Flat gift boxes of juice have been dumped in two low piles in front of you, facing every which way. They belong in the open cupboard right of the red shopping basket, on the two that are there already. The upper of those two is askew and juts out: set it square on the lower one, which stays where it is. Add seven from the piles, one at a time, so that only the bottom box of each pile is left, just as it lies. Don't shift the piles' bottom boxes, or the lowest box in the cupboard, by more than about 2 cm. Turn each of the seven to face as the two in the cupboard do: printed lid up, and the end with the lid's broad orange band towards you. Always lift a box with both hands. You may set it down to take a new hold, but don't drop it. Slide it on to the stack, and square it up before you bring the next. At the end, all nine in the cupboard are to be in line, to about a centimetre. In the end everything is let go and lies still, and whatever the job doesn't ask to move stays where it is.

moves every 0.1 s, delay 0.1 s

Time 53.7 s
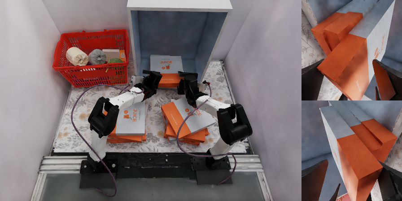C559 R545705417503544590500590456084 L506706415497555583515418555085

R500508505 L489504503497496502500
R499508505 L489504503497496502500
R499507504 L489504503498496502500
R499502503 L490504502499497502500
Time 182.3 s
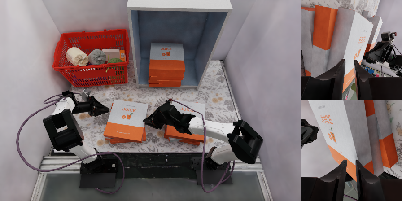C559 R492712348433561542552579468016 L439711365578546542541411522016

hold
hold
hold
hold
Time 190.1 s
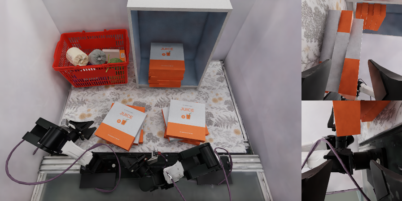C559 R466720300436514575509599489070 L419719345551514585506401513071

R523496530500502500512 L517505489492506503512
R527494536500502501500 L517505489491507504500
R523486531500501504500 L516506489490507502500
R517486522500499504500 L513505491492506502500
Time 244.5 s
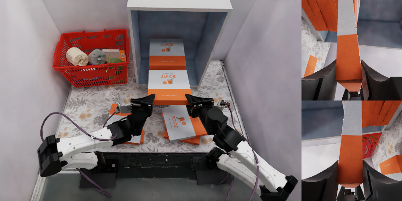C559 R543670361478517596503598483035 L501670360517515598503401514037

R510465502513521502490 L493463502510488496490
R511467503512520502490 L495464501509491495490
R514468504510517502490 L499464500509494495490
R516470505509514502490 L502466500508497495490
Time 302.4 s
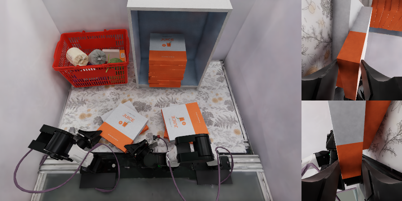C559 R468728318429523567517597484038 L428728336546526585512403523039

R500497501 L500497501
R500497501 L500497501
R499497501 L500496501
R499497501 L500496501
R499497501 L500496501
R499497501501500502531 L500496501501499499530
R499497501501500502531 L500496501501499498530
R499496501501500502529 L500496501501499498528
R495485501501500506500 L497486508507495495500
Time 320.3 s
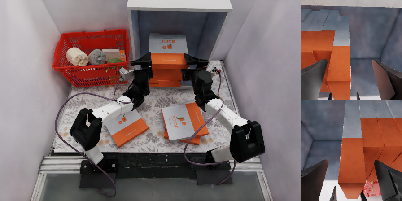C559 R545661413492500600499600500084 L498658410494497600495400496084

L508511498496504505500
R499508500495503499500 L501508498494505503500
R498514499490506499500 L497503497491505501500
R500517486490506499500 L495508486492503501500
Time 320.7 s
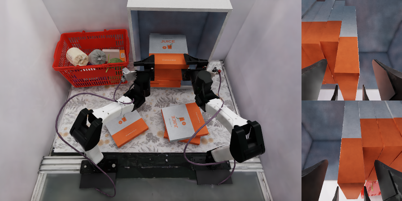C559 R545662413493502600500600498084 L501661409499501600499400501084

R501515475492505500500 L494510478494500500500
R505510475495504500500 L493508481497498499500
R506514475496504500500 L495509481498497499500
R504519480495503499500 L495505484499496498500
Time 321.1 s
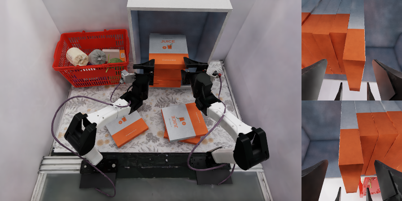C559 R545661406496505600500600495084 L501664403504508600502400508084

R501525481494502499500 L492501484501496497500
R501523487494502499500 L491496489502495497500
R503509488498501499500 L494488491503496496500
R505498488501500499500 L498481491505496496500
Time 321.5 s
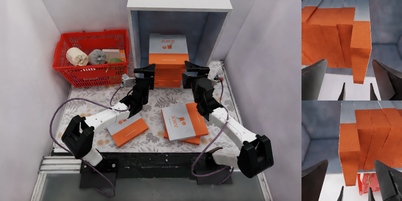C559 R545662400497506600500600494084 L501666398505509599503400509084

R504501490 L498483493504497496500
R502506494 L496485496504496496500
R500515499496500497500 L492488500504495497500
R498521503495500496500 L492491502503495497500
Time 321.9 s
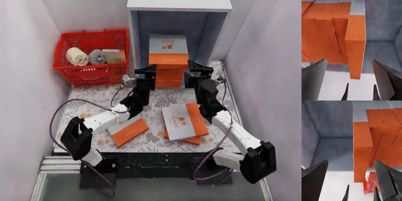C559 R547656397497501600498600499084 L503663396506508599502400508084

R498522503495500496500 L493491502503496497500
R498521503495500497500 L493491502503496497500
R498519503495500497500 L494491502503496497500
R498514503496500498500 L495493501502497498500
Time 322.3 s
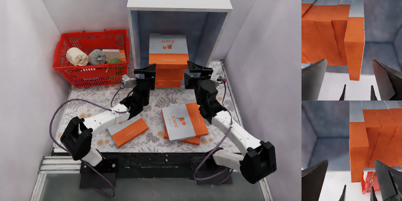C559 R547659397497503600499600497084 L502663396504507600501400507084

R498510502 L497495501502498498500
R499506501 L499497500
R499502500 L500498500
hold
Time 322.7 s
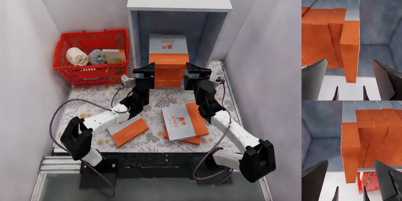C559 R547662398497506600501600494084 L501661396502505600499400505084

hold
hold
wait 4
R501499500501500500460 L500501500499501501460
R501499500501500500460 L500501500499501501460
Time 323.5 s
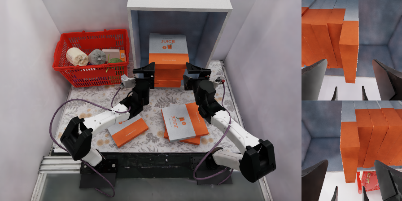C559 R546662398497506600501600494074 L501661396502504600498400504074

R501499500501500500460 L500501500499500500460
R501499500501500500470 L501502500499500501470
R501499500501500500474 L501503500499500501475
R501499500501500500486 L500502500499500501487
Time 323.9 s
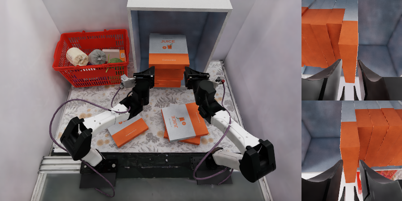C559 R546662398497506600501600494016 L501661396502504600498400504017

L500502500
hold
R500498500
R499491512503501502500 L500494513502502498500
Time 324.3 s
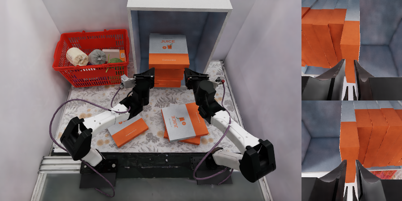C559 R546662398497506600501600494016 L501661396502505600499400505017

R499484523506502504500 L501489526505503497500
R497485531505501503500 L502489534505504498500
R496480533506499503500 L502491540505503499500
R497475521506498503500 L505495528503503500500
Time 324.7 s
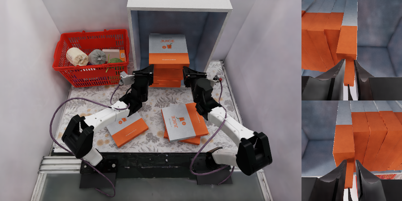C559 R546664405498505600501600495016 L499660403503503600497400503017

R497478518505498502500 L505499524502503502500
R497480516505498502500 L505502523501502502500
R497480519504498502500 L504505525500501503500
R497482515504498502500 L503506521499501503500
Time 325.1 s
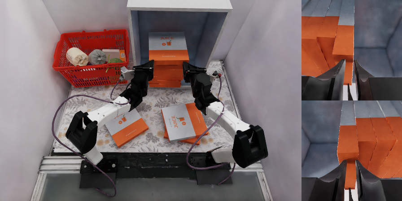C559 R546663410498503600500600497016 L500658408505502600496400502017

R497487511502499501500 L502509517499501503500
R497491508 L501511514498500503500
R498493508500499500500 L501512515498499503500
R498496509499500500500 L500513516497499503500
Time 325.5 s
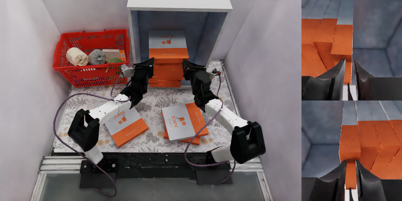C559 R545662413498503600500600497016 L500658411505502600496400502016

R498498509498500499500 L500514516497499503500
R498500509 L499515516497499503500
R499500508 L499516514497499503500
R499500506 L500515512497499503500
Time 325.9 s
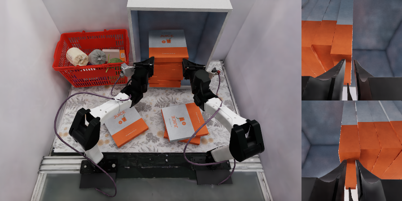C559 R545662414498503600500600497016 L500658412505502600496400502016

R499499505 L500515511497499503500
R499499505 L500515511497499503500
R499499505 L500514511497499503500
R499499505 L500514511497499503500
R499499504 L500514509497499503500
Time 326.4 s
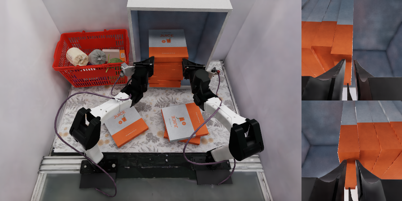C559 R545663415498503600500600497016 L500658413505502600496400502016

R499498501 L500514506497499503500
R499497499 L499513504497500503500
R500495499 L499510502498500503500
R500494499 L499510502498500503500
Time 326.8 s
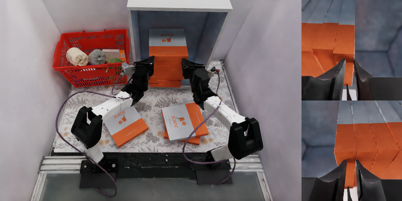C559 R545664416498506600501600494016 L500659414505503600496400503016

R500494499 L499510502498500503500
R500494499 L499510502498499503500
R501495499 L499510502498499503500
R501495499 L499510501498499502500
R501495499 L499510501498499502500
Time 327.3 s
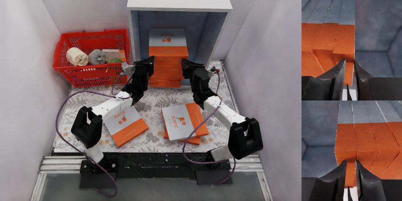C559 R545664416498506600501600494016 L500659415505502600497400503016

R500495499 L499510501497500502500
R500495499 L500509501497500502500
R500496499 L500509500498500502500
R500496499 L500508500
R500496499 L499508501
R500497499 L500508500
R501497499 L500508500
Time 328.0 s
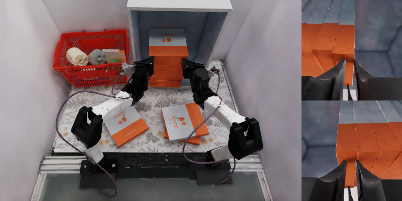C559 R545663416498505600501600495016 L500659415505502600497400502016

R501498499 L500508500
L500508500
L500508500
L500508500
L500508500
L500508500
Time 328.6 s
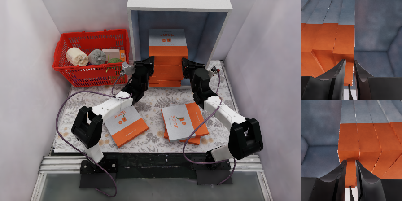C559 R545663415498504600501600496016 L500659415505502600497400502016

L500508500
L500508500
R500507489496501499500 L499507488497499502500
R501512477493502498500 L497506477497498502500
R493518473491497499500 L490511472495500501500
R485528473489493500500 L483515468494502501500
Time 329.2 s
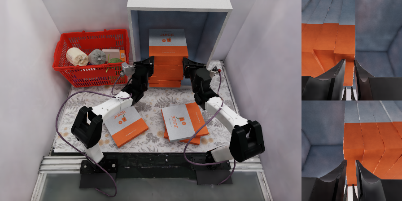C559 R545660412498503600500600497016 L499664414504506600500400506017

R477543479486489499500 L479492465499505494500
R471555483484487498500 L477467462505507488500
R468558482483485498500 L474459463507508485500
R474547485486488499500 L483457471509507485500
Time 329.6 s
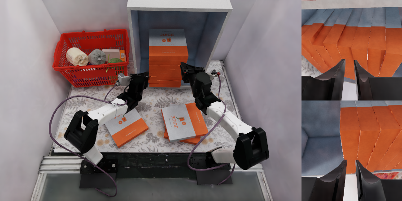C559 R540665405488510599501600490016 L490681404505524597512404524017

R475544484486488499500 L487465473507508485500
R474544482486487498500 L488472472506508486500
R470548479485485497500 L483478468504509487500
R475544482487488497500 L488469474507507486500
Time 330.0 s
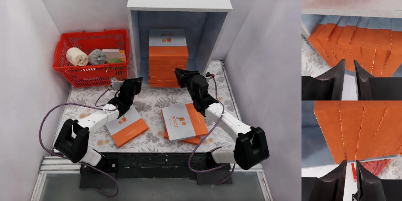C559 R533671402477517596504599483016 L482687397509532594512406530017

R475547481487488496500 L489467475508508487500
R474551481486487494500 L490471474507509489500
R470558479484485492500 L485479470506510491500
R476552484486488493500 L491472477508508491500
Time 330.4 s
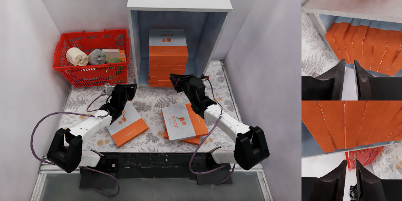C559 R526676397467523592507597479016 L474692391514538592512408536017

R476554483486488492500 L493473477508509492500
R476556481486487492500 L493476477507510493500
R472558477485485491500 L486483472506510493500
R477553480486487492500 L491477478508508493500
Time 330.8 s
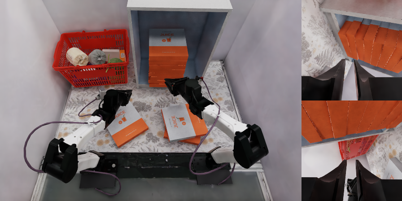C559 R519682393458529586513596474016 L467698384518543588513410541017

R476549481487487492500 L493478478508509493500
R474545481488487492500 L493481478507511494500
R470544479489485492500 L486487474506511495500
R475539482490487493500 L492482480508510495500
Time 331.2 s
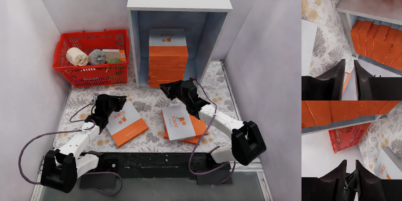C559 R512689389449536578520593470016 L459703377521549585514413547017

R475536483491487493500 L495483479508511496500
R475535483491486492500 L494486479507512497500
R470537480491485492500 L487491476506512498500
R475532483492487493500 L493486482508511498500
